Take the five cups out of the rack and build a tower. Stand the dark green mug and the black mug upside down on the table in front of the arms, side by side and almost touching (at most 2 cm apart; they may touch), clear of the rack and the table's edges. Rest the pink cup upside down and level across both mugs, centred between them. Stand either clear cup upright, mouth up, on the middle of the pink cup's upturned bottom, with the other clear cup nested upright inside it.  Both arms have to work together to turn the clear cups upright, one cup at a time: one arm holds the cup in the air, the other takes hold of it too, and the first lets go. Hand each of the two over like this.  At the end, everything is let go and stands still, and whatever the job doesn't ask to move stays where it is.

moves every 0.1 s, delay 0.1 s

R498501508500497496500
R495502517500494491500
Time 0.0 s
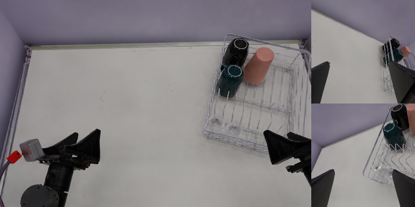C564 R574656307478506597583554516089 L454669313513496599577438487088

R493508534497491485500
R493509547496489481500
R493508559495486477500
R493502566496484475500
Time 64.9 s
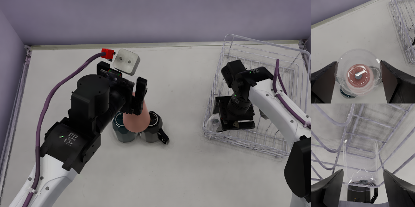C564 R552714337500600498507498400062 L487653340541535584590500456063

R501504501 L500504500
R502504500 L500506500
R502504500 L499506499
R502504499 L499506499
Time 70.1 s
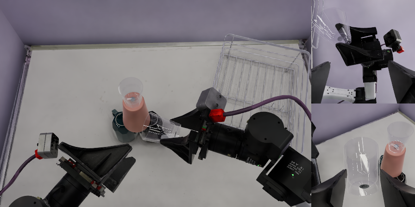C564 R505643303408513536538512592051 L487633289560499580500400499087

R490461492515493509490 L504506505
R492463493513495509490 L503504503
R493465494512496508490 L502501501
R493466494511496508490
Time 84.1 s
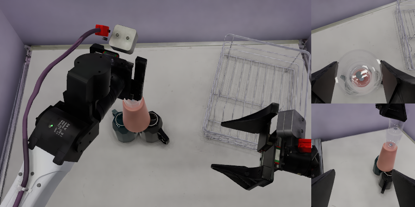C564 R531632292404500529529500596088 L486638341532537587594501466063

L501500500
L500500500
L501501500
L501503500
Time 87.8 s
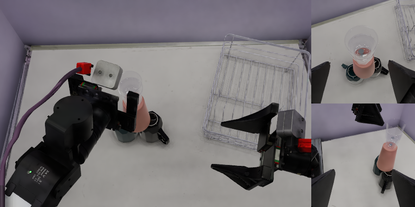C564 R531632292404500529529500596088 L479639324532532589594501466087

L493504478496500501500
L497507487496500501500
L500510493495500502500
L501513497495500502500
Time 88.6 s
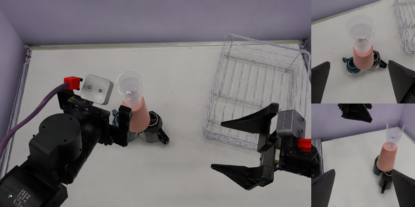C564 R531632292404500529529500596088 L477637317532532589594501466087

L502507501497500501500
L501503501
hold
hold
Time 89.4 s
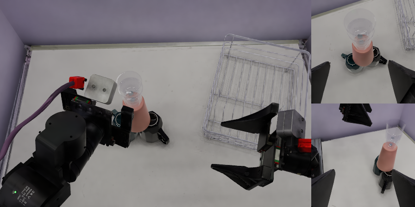C564 R531632292404500529529500596088 L477640317531536588594501466087

L500498500
L500498500
L500498500
L500498500
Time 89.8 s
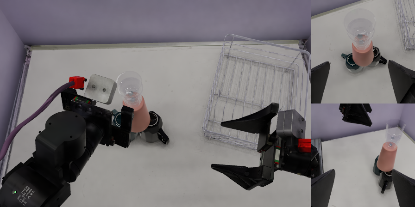C564 R531632292404500529529500596088 L477640317531536588594501466087

L500498500
L500498500
L500498500
L500498500
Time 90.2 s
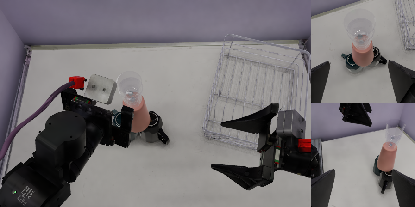C564 R531632292404500529529500596088 L477640317531536588594501466087

L500498500
hold
hold
hold
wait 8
done
